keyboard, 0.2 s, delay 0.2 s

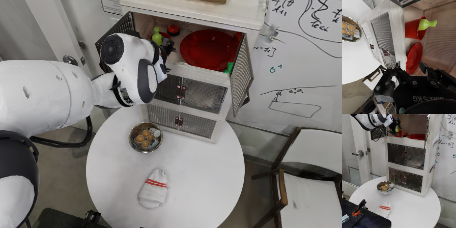R 4 577 607, 40 69 60, 30 -72 63, 65. Camera 1224, 0 84 54, 100 0 0

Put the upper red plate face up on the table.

> d4 f9 w23 x46
